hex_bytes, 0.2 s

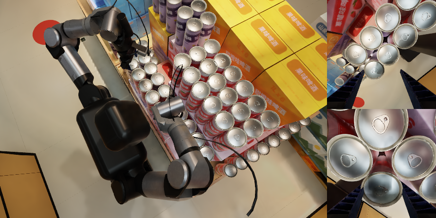R 22 939 203, 3 99 11, 97 -1 -24, 78. L -163 848 510, 19 98 -5, -27 0 -96, 90. Camera 1145, 0 96 28, 100 0 0

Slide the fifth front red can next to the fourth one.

7FB8007FD80E7EF7F21FD8008008008008008001FD
